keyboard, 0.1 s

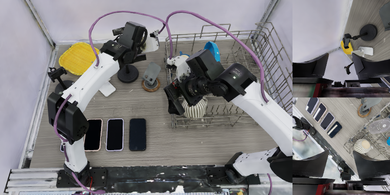R 92 669 363, -54 79 29, 66 19 72, 86. L -119 663 634, -5 58 81, 19 81 -56, 86. Camera 945, -3 87 50, 100 3 0

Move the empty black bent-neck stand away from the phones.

-
